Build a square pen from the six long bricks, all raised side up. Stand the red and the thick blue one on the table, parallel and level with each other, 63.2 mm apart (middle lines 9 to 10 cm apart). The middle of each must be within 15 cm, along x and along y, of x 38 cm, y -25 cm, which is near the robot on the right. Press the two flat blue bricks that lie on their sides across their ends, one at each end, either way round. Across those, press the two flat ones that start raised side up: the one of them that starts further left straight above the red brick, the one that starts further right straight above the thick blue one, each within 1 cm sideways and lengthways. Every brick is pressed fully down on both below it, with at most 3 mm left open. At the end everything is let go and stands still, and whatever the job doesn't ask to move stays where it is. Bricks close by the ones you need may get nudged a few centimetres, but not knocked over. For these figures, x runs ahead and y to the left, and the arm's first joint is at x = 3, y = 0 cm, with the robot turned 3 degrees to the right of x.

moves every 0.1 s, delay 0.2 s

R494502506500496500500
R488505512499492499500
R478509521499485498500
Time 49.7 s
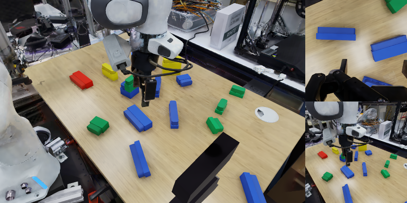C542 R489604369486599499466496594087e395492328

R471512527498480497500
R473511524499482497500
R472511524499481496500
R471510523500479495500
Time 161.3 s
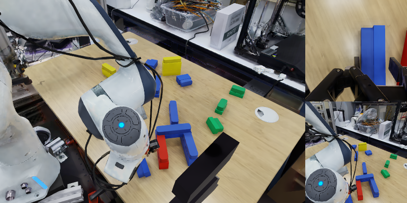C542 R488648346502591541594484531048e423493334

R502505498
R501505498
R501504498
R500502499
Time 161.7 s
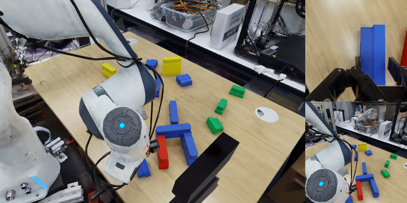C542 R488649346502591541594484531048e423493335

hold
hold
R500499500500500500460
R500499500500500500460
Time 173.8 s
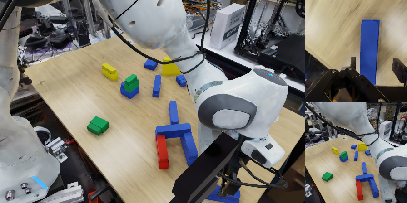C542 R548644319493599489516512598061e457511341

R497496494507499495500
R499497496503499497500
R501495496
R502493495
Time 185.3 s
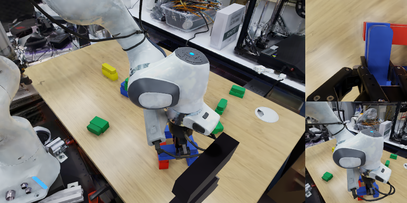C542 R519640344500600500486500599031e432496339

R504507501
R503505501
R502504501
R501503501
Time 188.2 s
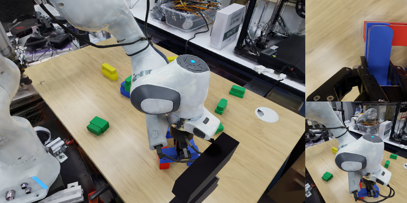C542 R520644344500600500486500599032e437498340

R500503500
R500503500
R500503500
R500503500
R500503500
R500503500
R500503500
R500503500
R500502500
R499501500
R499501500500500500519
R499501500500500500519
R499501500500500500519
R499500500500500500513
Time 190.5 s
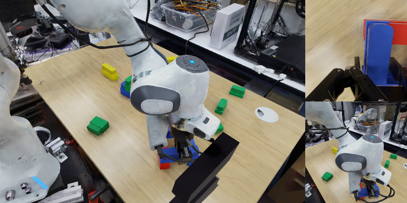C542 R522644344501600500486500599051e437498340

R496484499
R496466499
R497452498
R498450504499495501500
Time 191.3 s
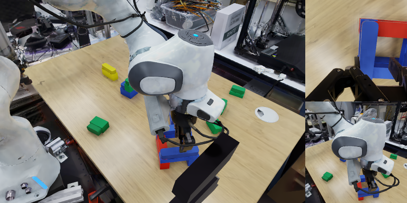C542 R521629347501600502481498598052e426494338

R501501535498472501500
R502505534498471501500
R503507534498471501500
R505510534498471501500
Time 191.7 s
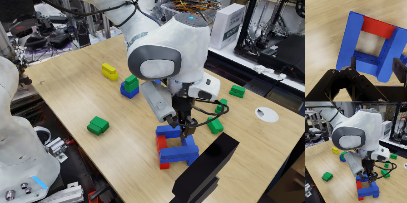C542 R520626357501600502457499590061e422493339

R506511535498471501500
R507512536498471501500
R508513536498472501500
R509513537498472500500
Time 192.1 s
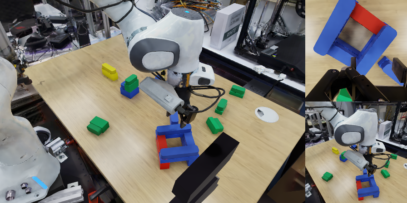C542 R518626367500600502433499574061e424494342

R509513537499471500500
R510514537499471500500
R510514537499471500500
R510517537499471500500
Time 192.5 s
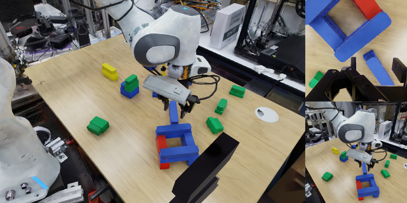C542 R518628379499600501413499549061e427495345

R510519537499471499500
R510522535499472499500
R511522532499475499500
R512521526499480499500
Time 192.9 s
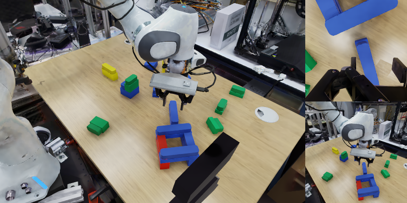C542 R517631389498600501403498522061e431497348

R513522520499485498500
R513522515499489498500
R512521512499492498500
R511520510499493498500
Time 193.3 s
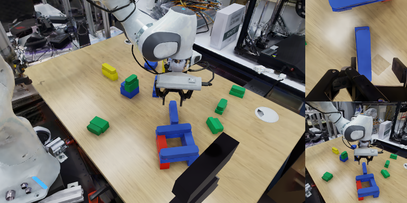C542 R518635395498600501400498506061e435499350

R510518510500494498500
R510518509500495498500
R509518507500497498500
R509517506500498498500
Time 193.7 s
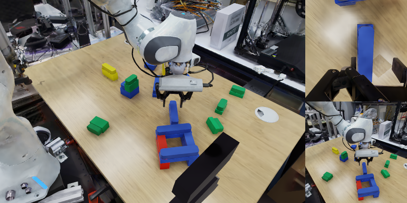C542 R518638396498600500400498501061e437500352

R509514506
R509512506
R509509506
R509508506
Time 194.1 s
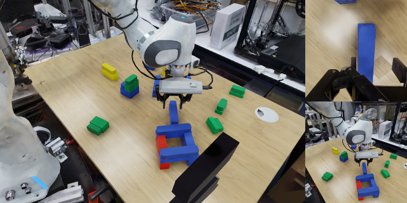C542 R518641397498600501400498501061e439501352

R509508505
R509508505
R507508505
R505506503
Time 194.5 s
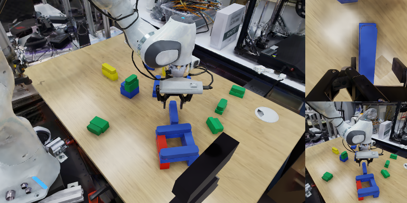C542 R519641397498600501400498500061e440501353

R503504502
R502501500
hold
R500498498
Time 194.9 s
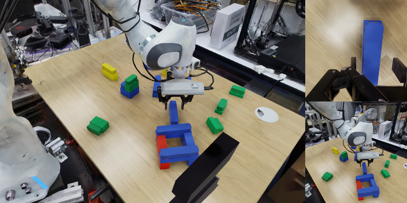C542 R520643398499600501400499498061e442503354

R499498498
R499498498
R498498499
R498498499
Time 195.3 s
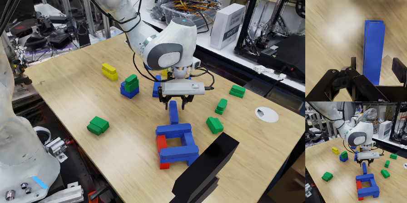C542 R521643398499600501400499499061e442503354

R498498499
R498498499
R498498499
R498502499
R498507499
R498514498
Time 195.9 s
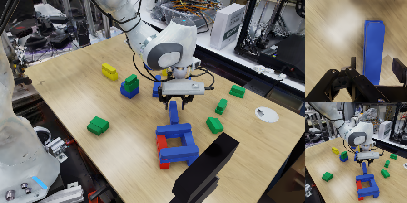C542 R521643398499600500400499499061e442503354

R498519498
R498523499
R499521500
R500519500
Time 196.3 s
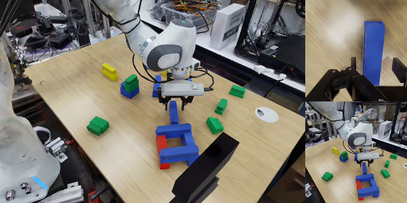C542 R520645398499600500400499499061e443503354

R500517500
R501516500
R501516501
R500514501
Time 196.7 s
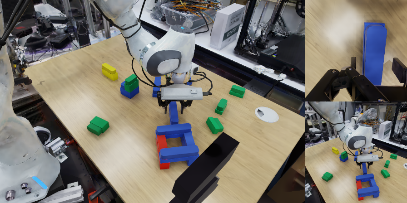C542 R520649398499600500400499499061e445505355

R500513501
R501512501
R501510501500500500484
R501508501500500500484
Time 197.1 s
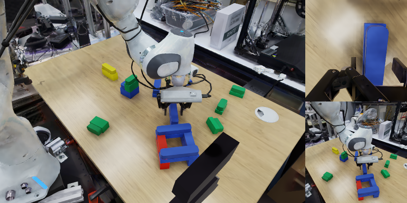C542 R520651398499600500400499499061e446506356

R501507501500500500487
R502506501
R502506501
R502506501
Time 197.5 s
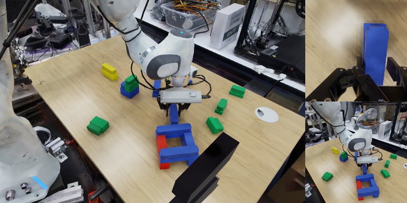C542 R520652398499600500400499499045e447506356

R502504501
R502502501
R502500501
R502499501
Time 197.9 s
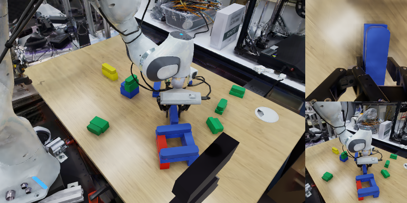C542 R520653398499600500400499499045e447507356

hold
R500500500500500500460
R499500500500500500460
R499500499500500500460
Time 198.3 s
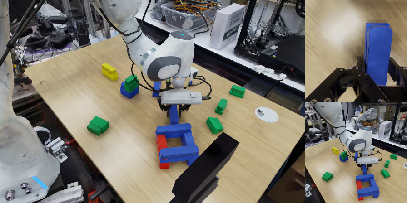C542 R520653398500600500400500499042e448507356

R499500499500500500468
R499500499500500500468
R499500500500500500468
hold
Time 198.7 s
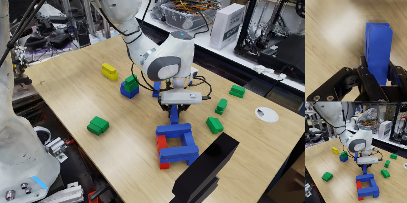C542 R520653398500600500400500499031e447507356

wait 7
R499495499
R499489499
R499475499
R499461498
R499443492500499501490
R498430486499498502490
R499422479500497502490
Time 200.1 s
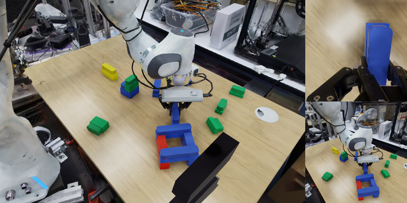C542 R522648398501600500400501499031e444504354

R499419475500495502490
R501428464501495502490
R503438456501494503490
R503454451501495503490
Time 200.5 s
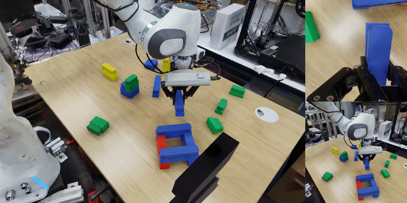C542 R524627392502600499400502498031e434498349

R503466451502495503490
R503474454502495503490
R502483456502494504490
R502489456502494504490
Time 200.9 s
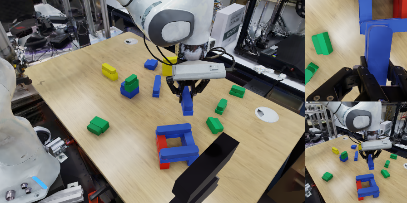C542 R527616379502600498400502495031e427495344

R500492465502495503490
R499507471503495503490
R498520477503495503490
R498529481503495503490
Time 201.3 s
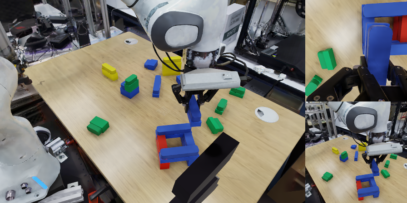C542 R531614365502600497400501492031e426494342

R500525488503496501490
R502526492503496501490
R502523494503496500490
R502521495503497500490
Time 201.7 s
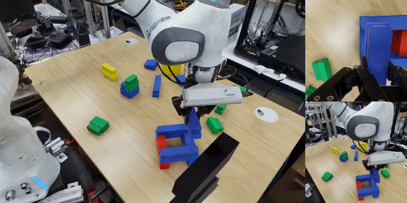C542 R530621360499600497400499490031e429495341

R502519495503497500490
R502515496503497500490
R501512498503498500490
R501510499503498500490
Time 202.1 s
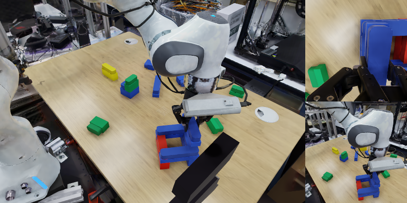C542 R530627358499600497401499489031e433497342

R501509500503498499490
R501508500503498499490
R500508500503498500490
R500508500503498500490
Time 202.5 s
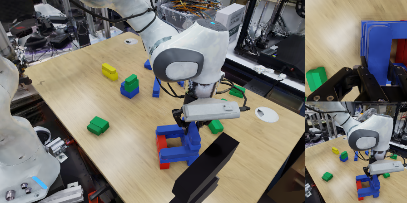C542 R530631357499600497401499489031e435498343

R500506500503498500490
R500503500503498500490
R500501500503498500490
R500500500503498499490
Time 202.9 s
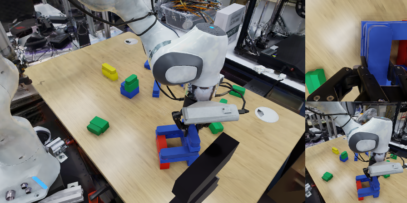C542 R530633357499600497401499489031e436498343

R501499500503498499490
R500499500503498500490
R500501499503498500490
R500502499
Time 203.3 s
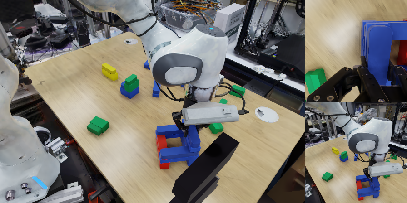C542 R531633358499600498401499488031e437498343

R500503500
R500505501
R500506502
R500507502
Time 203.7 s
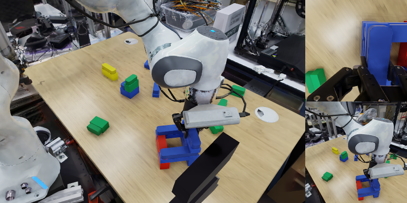C542 R531634357499600500401499488031e437498342

R500507502
R500507502
R501506502
R500506502
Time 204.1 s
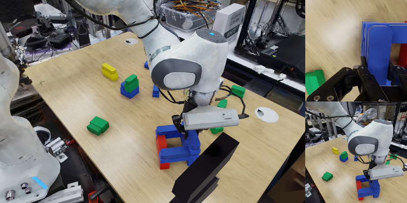C542 R531635357500600500401500488031e438499343

R500505502
R499505502
R499504502
R499504502
R499504502
R499504502
R499504502
R499504502
hold
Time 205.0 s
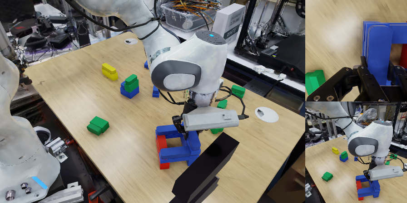C542 R531636357499600500401499487031e438499343

R501498500
R502496500
R502496500
R501496500
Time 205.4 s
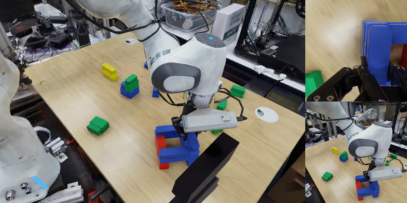C542 R531637357499600500401499487031e439499343

R501496501
R501496501
R501498501
R500500500
R500504500
R500508500
R500508500
R500510500
R500511500
R500511499
R500510499
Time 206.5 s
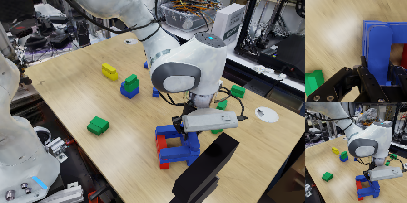C542 R531637357500600500401500487031e439499343

R499508499
R499508499
R499508499
R499508499
R499507499
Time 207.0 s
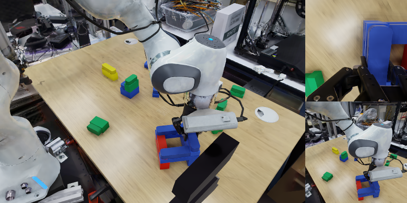C542 R531638357500600500401500487031e440500343

R499504500
R499503500
R499503500
R499503500
R499503500
R499503500
R499503500
R499503500
R499503500
R499503500
R499502500
R499500500
R499500500500500500519
R499500500500500500519
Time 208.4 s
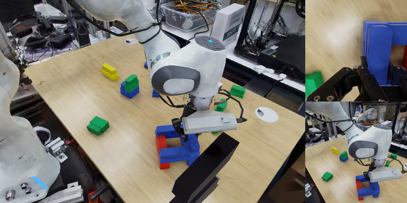C542 R531639357500600500401500487031e441500343

R499500500500500500519
R499499500500500500513
R500497500
R501495500
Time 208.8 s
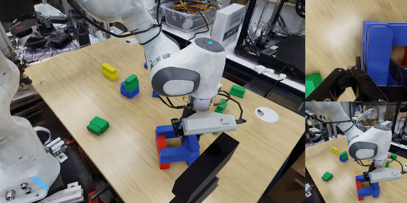C542 R531641357499600500401499487050e441500343

R500494500
R500495500
R500495500
R500495500
R499496500
R498498500
